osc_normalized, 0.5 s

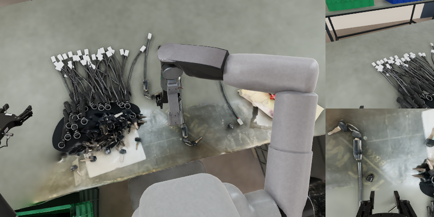R 392 -49 84, -15 6 -99, 17 98 4, 37. L 467 441 201, 76 -28 -59, -35 -94 0, 70. Camera 119 39 997, 28 -7 -96, -25 -97 0

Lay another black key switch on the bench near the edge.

[0.343, 0.180, -0.035, -0.019, -0.292, -0.037, -0.07, 0.000, 0.000, 0.000, 0.000, 0.000, 0.000, -1.00]
